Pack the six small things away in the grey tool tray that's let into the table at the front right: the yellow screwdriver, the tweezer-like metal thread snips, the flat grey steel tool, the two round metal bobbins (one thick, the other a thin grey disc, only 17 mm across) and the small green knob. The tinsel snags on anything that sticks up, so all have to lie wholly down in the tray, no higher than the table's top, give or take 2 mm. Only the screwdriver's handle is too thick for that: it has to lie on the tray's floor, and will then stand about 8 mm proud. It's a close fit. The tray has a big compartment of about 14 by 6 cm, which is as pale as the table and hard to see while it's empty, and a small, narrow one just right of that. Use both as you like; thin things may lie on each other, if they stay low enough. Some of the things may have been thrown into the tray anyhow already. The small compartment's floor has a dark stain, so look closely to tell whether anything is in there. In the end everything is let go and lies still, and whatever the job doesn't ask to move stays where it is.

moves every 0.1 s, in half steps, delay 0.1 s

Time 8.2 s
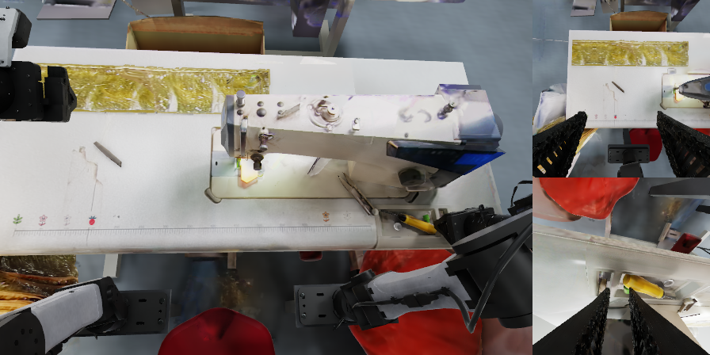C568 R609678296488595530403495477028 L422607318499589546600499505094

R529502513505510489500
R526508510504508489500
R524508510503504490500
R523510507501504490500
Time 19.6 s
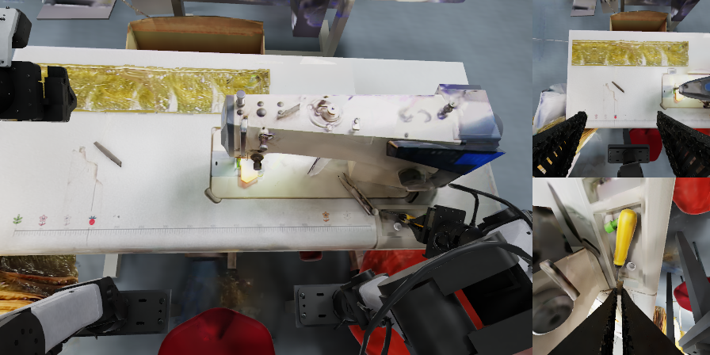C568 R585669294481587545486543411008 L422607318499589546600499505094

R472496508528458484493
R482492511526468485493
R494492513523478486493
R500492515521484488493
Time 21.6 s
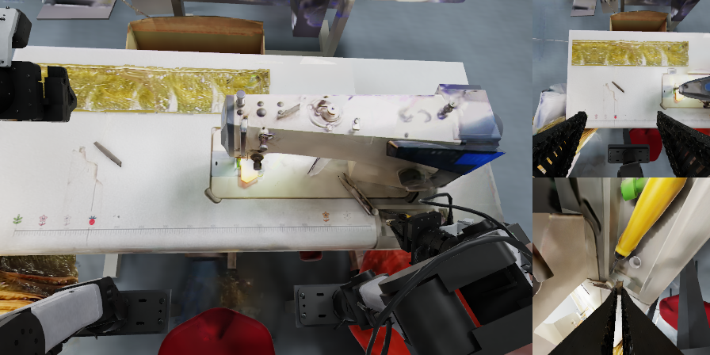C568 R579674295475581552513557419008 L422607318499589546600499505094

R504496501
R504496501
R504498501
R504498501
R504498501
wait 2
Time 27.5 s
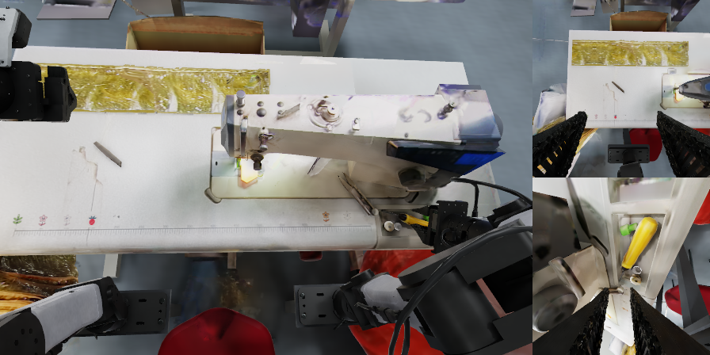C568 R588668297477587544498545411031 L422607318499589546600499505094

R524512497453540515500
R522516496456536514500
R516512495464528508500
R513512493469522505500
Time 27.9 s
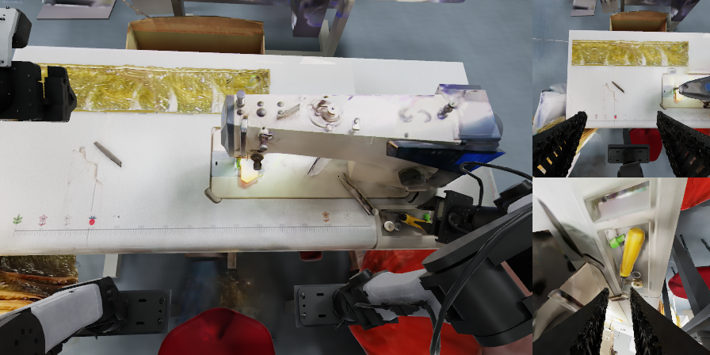C568 R592671299475592531478526406031 L422607318499589546600499505094

R509510492474518502500
R511512493477514501500
R511510493481512500500
R510510495484508497500
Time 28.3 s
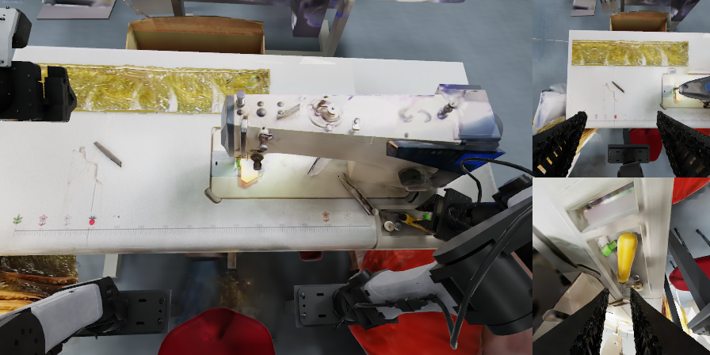C568 R593673299473593526470517406031 L422607318499589546600499505094

R511510497487506496500
R513510498487504494500
R513508498490502493500
R515504498492502493500
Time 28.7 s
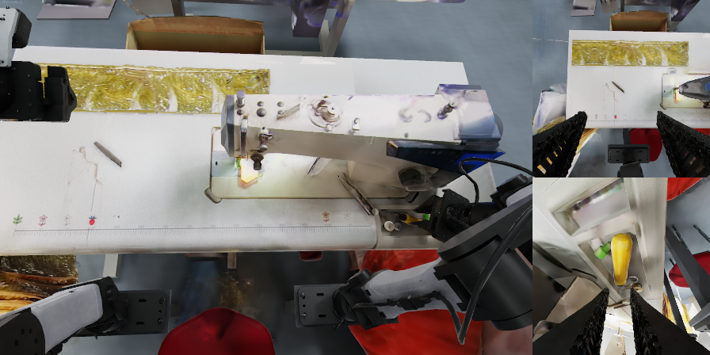C568 R592675298472593523467514407031 L422607318499589546600499505094

R515502498492502491500
R513502498492502491500
R513502498492502491500
R513500500494500494500
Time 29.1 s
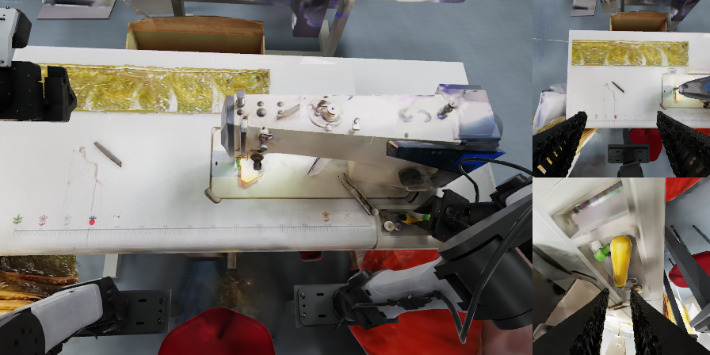C568 R593675298473593522467513407031 L422607318499589546600499505094

R510498501495500494500
R508498502
R504498501
hold
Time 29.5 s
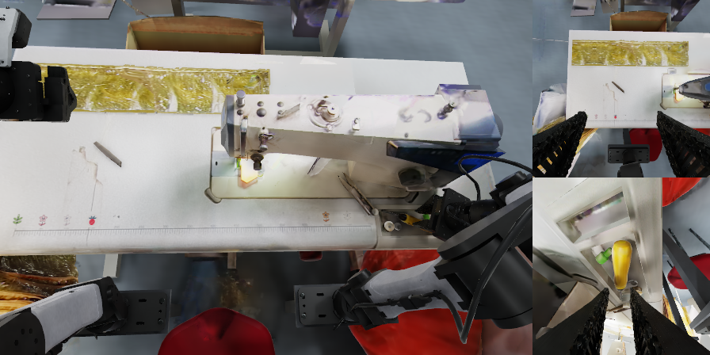C568 R594675298475595520467511406031 L422607318499589546600499505094

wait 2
R499508502499500502500
R499518502499502504500
R500520500
R498520499498502506500
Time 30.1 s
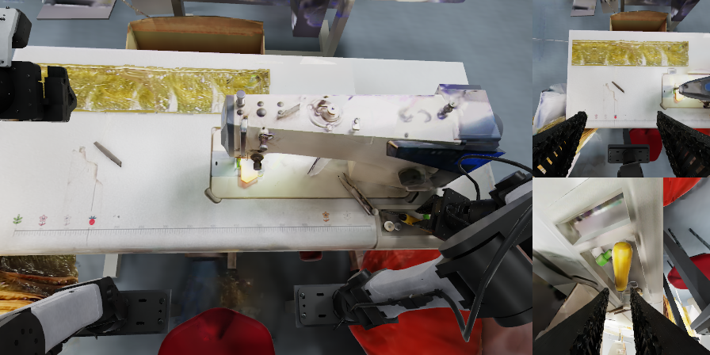C568 R594676298474595520466511406031 L422607318499589546600499505094

R496518499
R494516498
R495516496497502503500
R493516496496502505500
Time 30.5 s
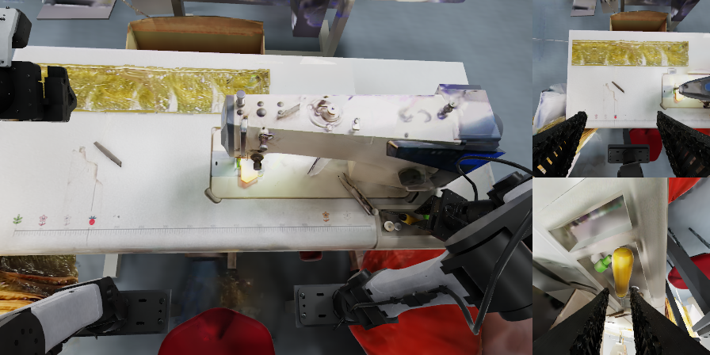C568 R595678299474595519466510406031 L422607318499589546600499505094

R491518495496500507500
R491518495496500507500
R493514496
R494512498
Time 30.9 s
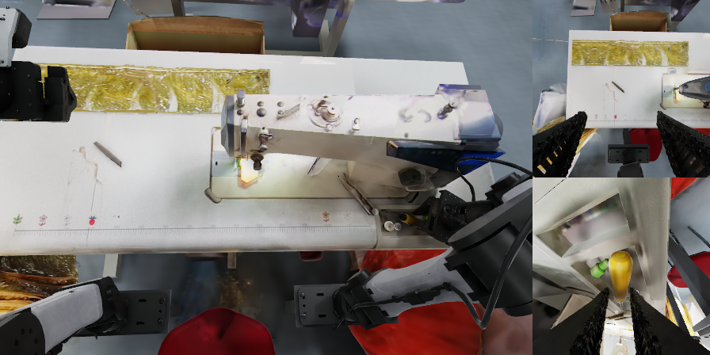C568 R594680298472594518465508407031 L422607318499589546600499505094

R496510499
R494510498
R493508496
R493508496
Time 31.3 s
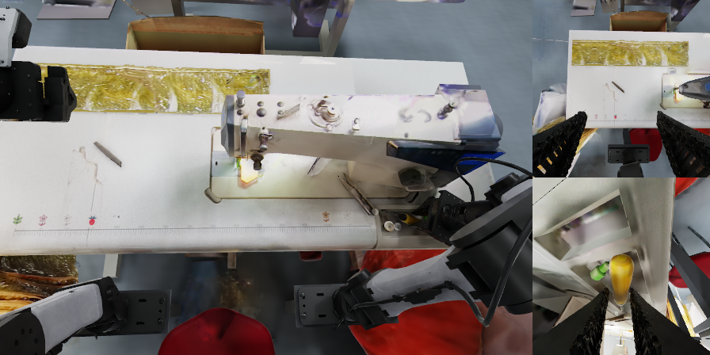C568 R595681299472594518465508407031 L422607318499589546600499505094

R493506496
R491506495
R491506495
R493506496
R493506496
R493504496
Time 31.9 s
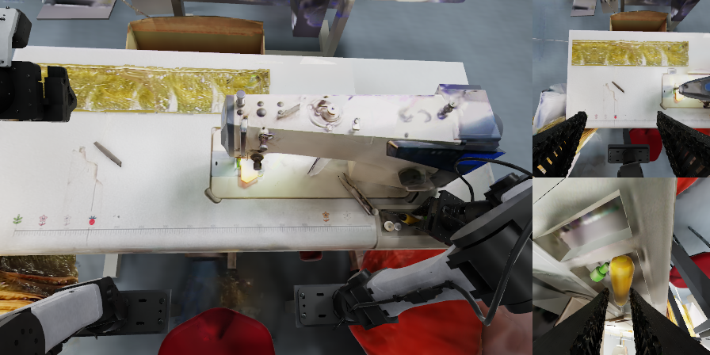C568 R595681299472594518465508407031 L422607318499589546600499505094

R493502496
R495502496
hold
hold
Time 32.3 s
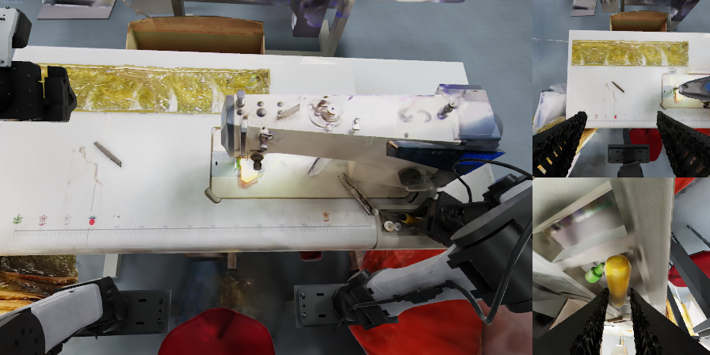C568 R594682298471594517465507406031 L422607318499589546600499505094

hold
hold
R500498500500500500468
R500498500500500500468
R500498500500500500479
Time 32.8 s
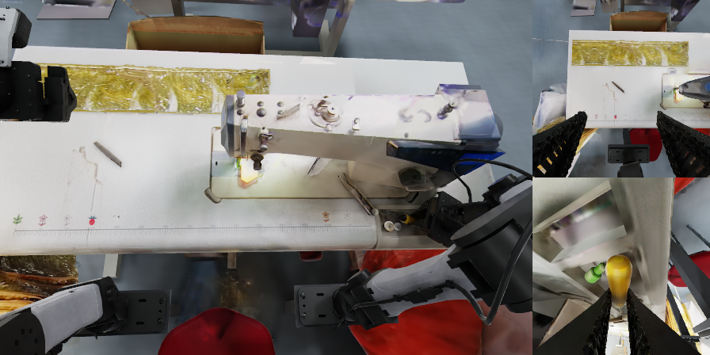C568 R594682298471594517465507406022 L422607318499589546600499505094

R500498500500500500479
R500498500500500500479
R501490503503500499490
R501480503504500495490
R501466503506500494490
R501452503507500490490
R500450500507496492490
R495458494501492496490
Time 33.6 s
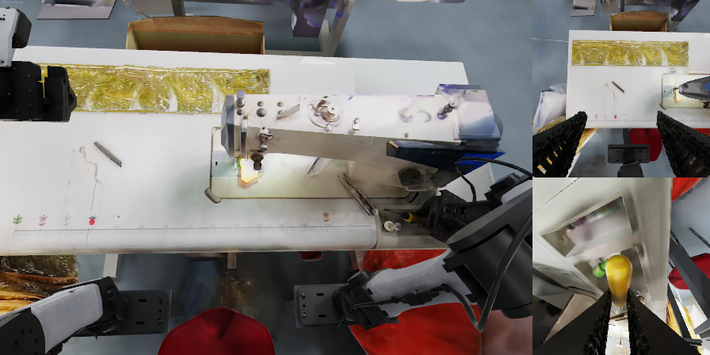C568 R595680299474595519465509407021 L422607318499589546600499505094

R492468487495484503490
R494470486493474502490
R500472487493464502490
R499480483491458503490
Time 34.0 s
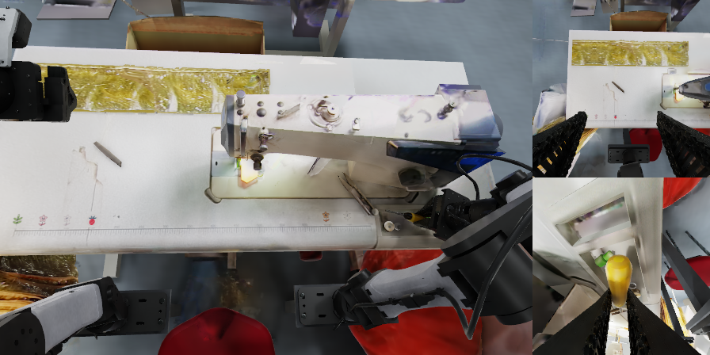C568 R595676298474595518472510405021 L422607318499589546600499505094

R494488479488454505490
R491492474486454506490
R491494476488458505490
R494498479489464503490
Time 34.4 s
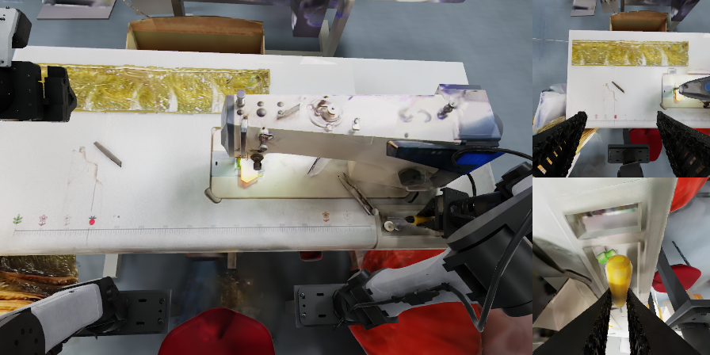C568 R595675296471595509491506401021 L422607318499589546600499505094

R495502484492476504490
R495502488494484505490
R497500491494490505490
R498496493497492503490
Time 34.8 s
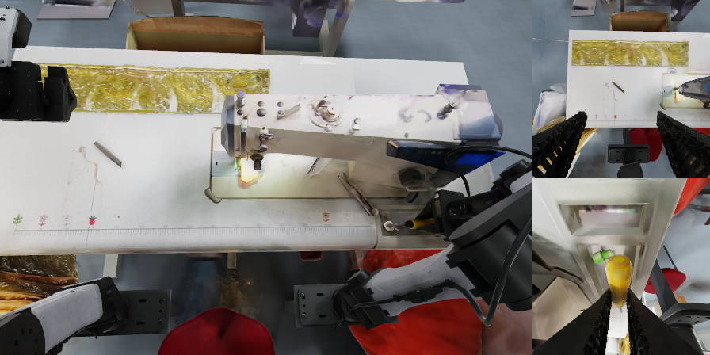C568 R594676295471596503501504400021 L422607318499589546600499505094

R497494495497494503490
R497494495497496503490
R497494497497496503490
R497494497497496503490
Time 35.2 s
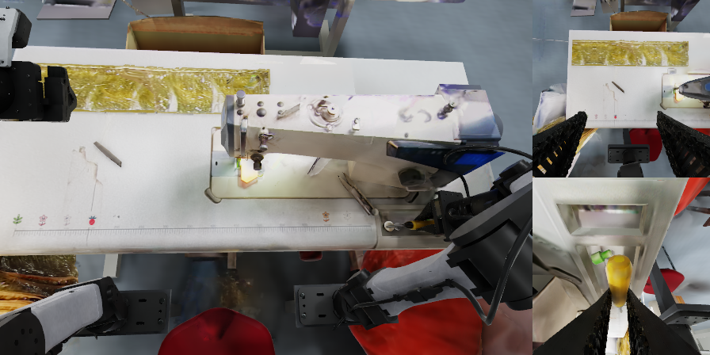C568 R594676294471596503503504400021 L422607318499589546600499505094

R497494497
R497494497
R499496497
R499496497
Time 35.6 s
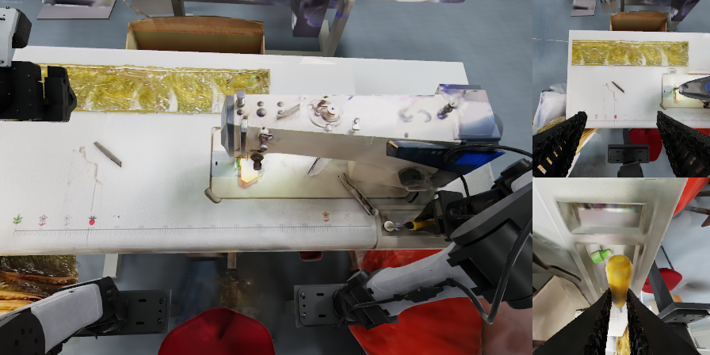C568 R594676294470595501504503400021 L422607318499589546600499505094

R500498500
hold
hold
hold
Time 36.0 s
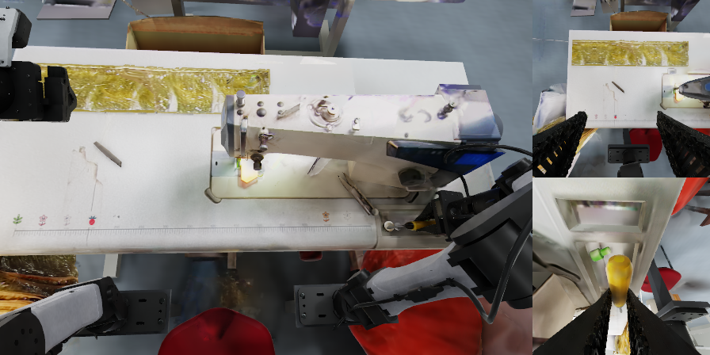C568 R594676294469595501505502400021 L422607318499589546600499505094

R500508500499500502490
R500514500497500503490
R500516500
R502514501499500504490
R504512501
R504512501500500500490
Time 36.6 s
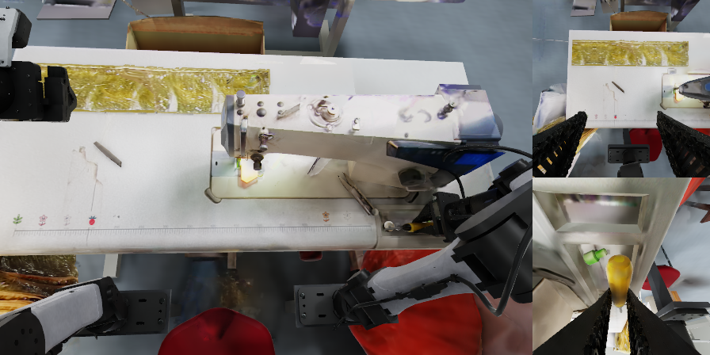C568 R593678293466594498505500400021 L422607318499589546600499505094

R504512501
R506512502500502500490
R505512504
R507510504
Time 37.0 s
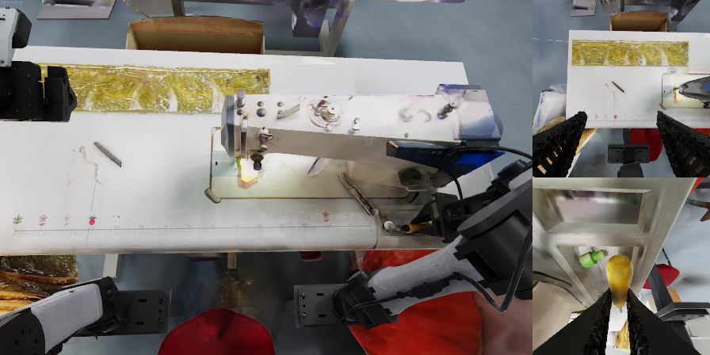C568 R593679293465594498505499400021 L422607318499589546600499505094

R509506505
R509504505
R509504505
R509504505
R509504505
R509504505
R507504504
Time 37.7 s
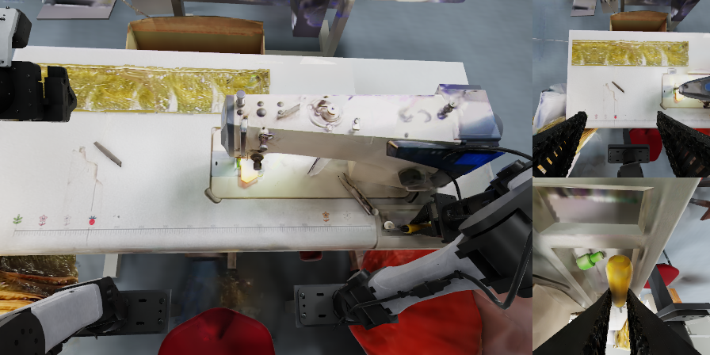C568 R593680293464593497505499400022 L422607318499589546600499505094

R505502504
hold
hold
hold
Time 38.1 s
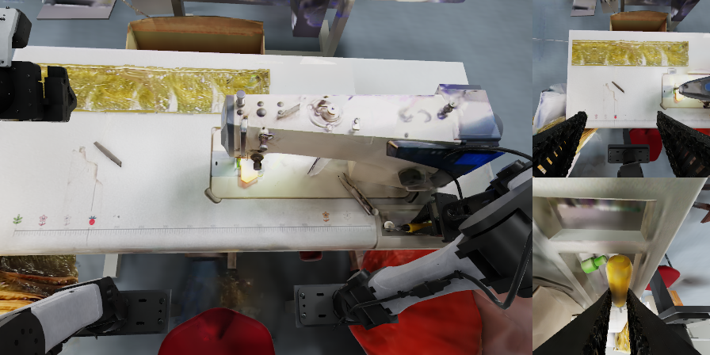C568 R594680294466594498505500400022 L422607318499589546600499505094

hold
R501502498
R503504499
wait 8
R502498501500500500514
hold
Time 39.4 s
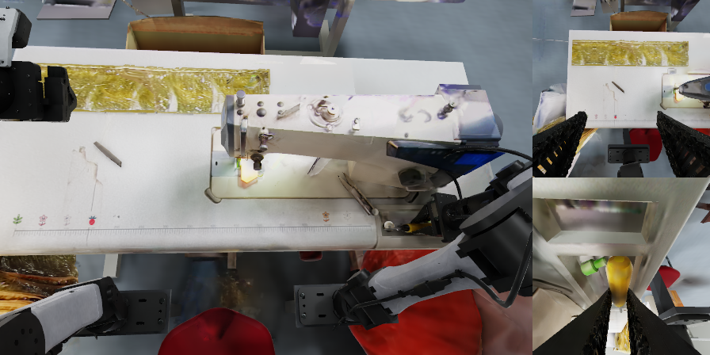C568 R594680294465594498505499400022 L422607318499589546600499505094

hold
R498500493498498499490
R498500493497498501490
R498500493497500501494
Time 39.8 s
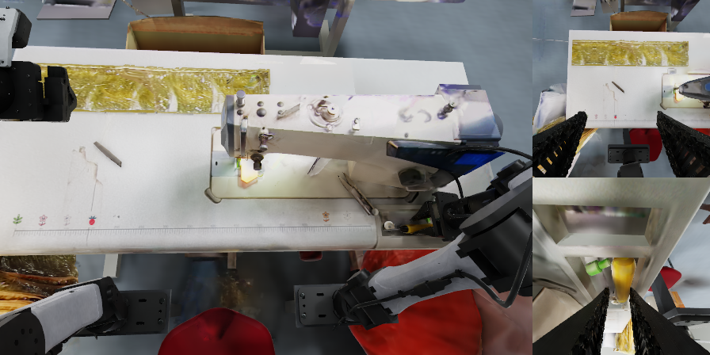C568 R594680295466594499505501400027 L422607318499589546600499505094

R495500496
R495500496
R495500496
R496490499503500499500 L498512506500494500489
R498482499503500497500 L496524511500488500489
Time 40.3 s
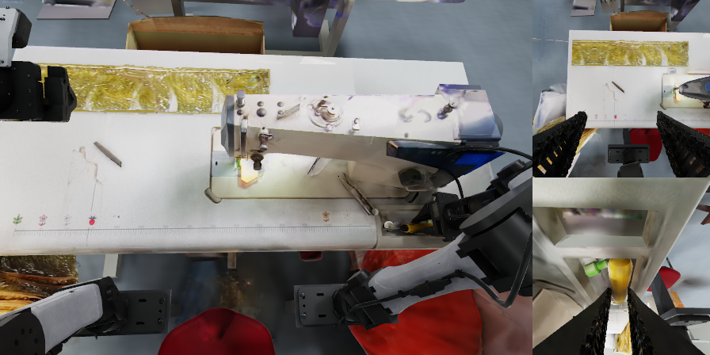C568 R595680294466594498505500400024 L422607318499589546600499505092

R498468499506500494500 L493544521501476503474
R498452499507500490500 L491552531505468504480
R498450499507504492500 L488558538508458507471
R496456499504508495500 L483556543514452509481
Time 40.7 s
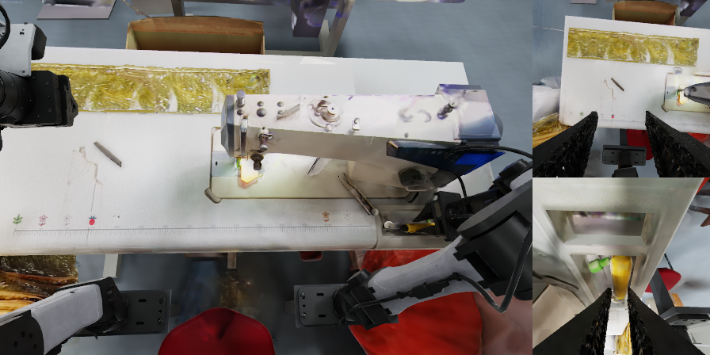C568 R595678295469595500505502400024 L422617320496591541599498513061

R496468501503518499500 L479558546518450510481
R499472504503528499500 L477560547520448510490
R502472507503526497500 L477538541520456510494
R503474509503532497500 L477538541522456511500
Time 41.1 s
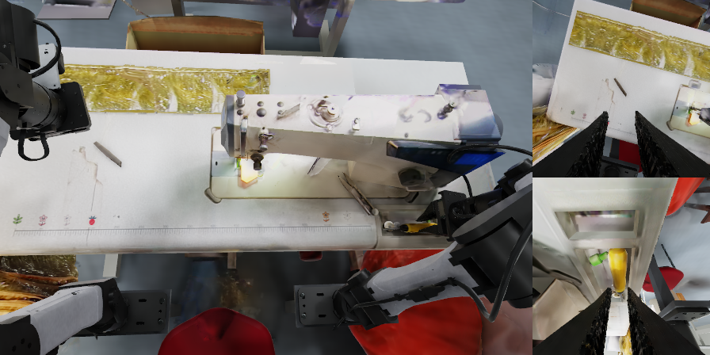C568 R596676294470595501499501400024 L422630324486591538595502532038

R502478513505536497500 L478546543522456511500
R502480513507536498500 L480556538517460512500
R503480518507538498500 L480564538515458511500
R504482520509540497500 L479570540517458514500
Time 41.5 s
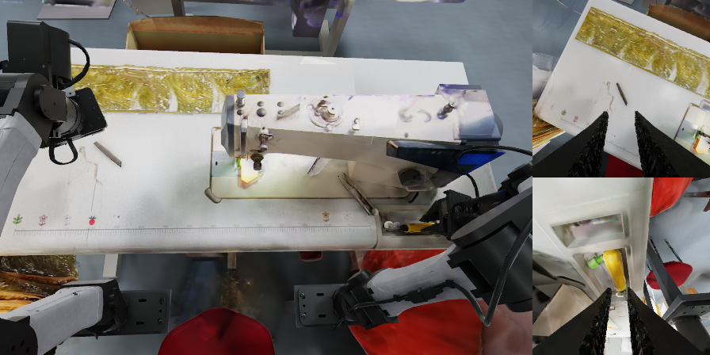C568 R596675294471596503486499401024 L421638327477589540589503546037

R504486520509540497500 L480570536517460514500
R506486521512542495500 L480574530518460516500
R509488524512542495500 L479572527522458517500
R511488526513540493500 L480566523522460517500
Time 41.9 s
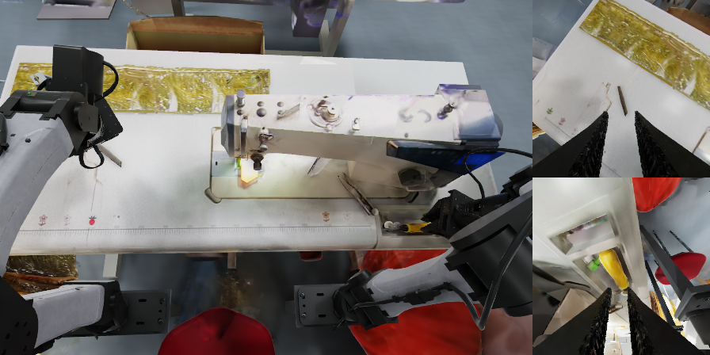C568 R596674294472596507470498405024 L420651329467587537580505560037

R514488528511544493500 L480568519520462517500
R514488528511546493500 L480566519519464519500
R513488525513540493500 L481548515518470516500
R515488526513542493500 L484542512516478515500
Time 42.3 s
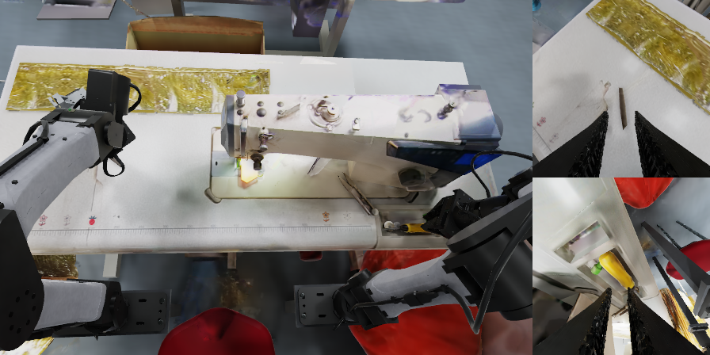C568 R597674295475596511451497413024 L419665331455583534569507572037

R515488526513546492500 L484534510515482513500
R513488525513538492500 L487524508511486512500
R514486528513542492500 L488522505508490509500
R518486529513546492500 L491518503506492508500
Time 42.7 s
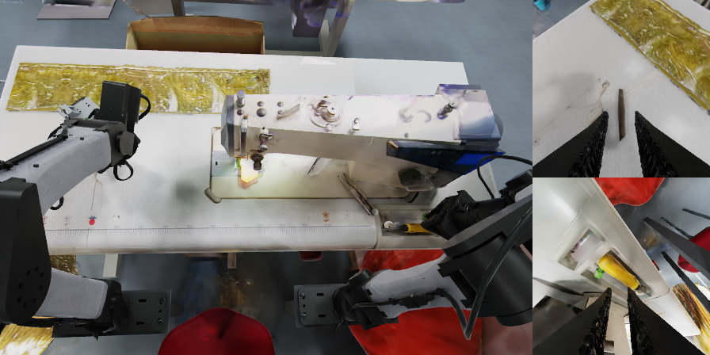C568 R598674296478596515438498422024 L418671332451580535564506577037

R520486529513552492500 L490514499504494508500
R520486529513554492500 L490512497501494509500
R522486532513556492500 L491508495501494509500
R521486534513556492500 L491506495501494509500
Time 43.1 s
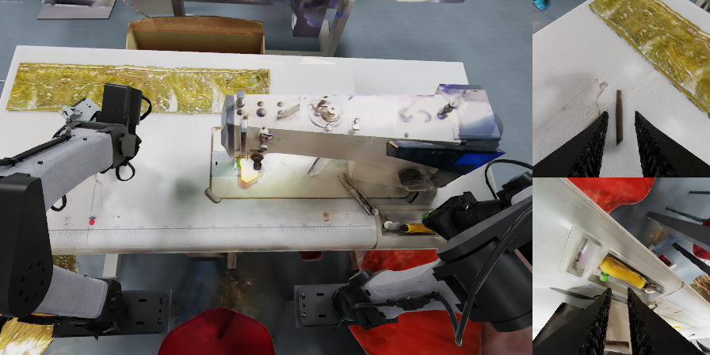C568 R600674297484597519420499439024 L418672333451579536563504578037

R519488533511554491495 L492506493500496508500
R520488531511552491495 L492506493500496508500
R518494529511542491500 L492506493498496508500
R517498526509534490500 L495502496
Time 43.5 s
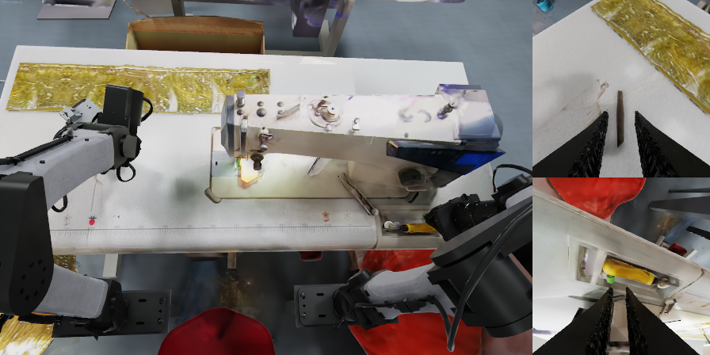C568 R601675299490597523408499462020 L417673332449578536562505578037

R516498524509522490500
R514498523510514488500
R512500521510508488500
R509500518507504490500
